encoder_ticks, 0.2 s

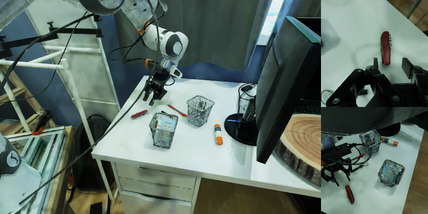R joints 28 57 11 -75 -1 95 15, 435 357 66, -56 -23 -80, -39 92 0, 49. Camera 308 -313 500, 23 79 -57, 96 -28 0
2362,2698,2176,1193,2036,3133,2219,49

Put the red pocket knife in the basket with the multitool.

2362,2693,2175,1185,2036,3137,2220,49
